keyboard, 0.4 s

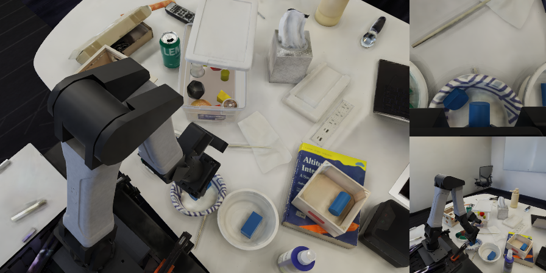R -13 776 240, 39 91 17, 75 -20 -63, 26. Camera 836, 1 89 46, 100 -1 0

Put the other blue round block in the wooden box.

> d86 r50 s7 i5 e1 j7 x14
